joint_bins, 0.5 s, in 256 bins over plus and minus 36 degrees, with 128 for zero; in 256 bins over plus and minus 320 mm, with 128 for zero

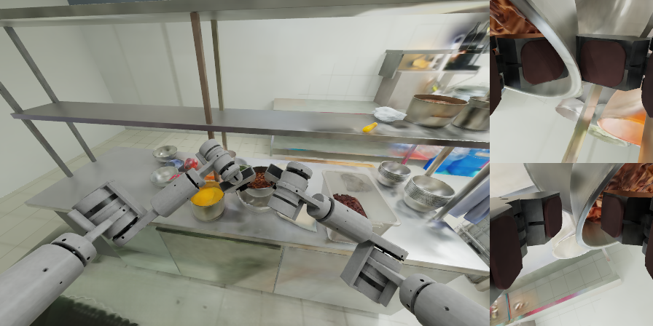R joints 149 -99 30 88 8 -105 94, 694 -160 178, 68 -5 -73, 45 82 36, 42. L joints 10 98 144 57 -27 -84 -77, 755 18 121, 67 -7 -73, -29 89 -35, 4. Torso joints 351. Base. Camera 54 -1 769, 82 1 -58, 0 -100 -1

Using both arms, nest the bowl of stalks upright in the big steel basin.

133 126 131 136 129 113 126 97 126 131 128 125 128 128 127 10 128 128 128 128
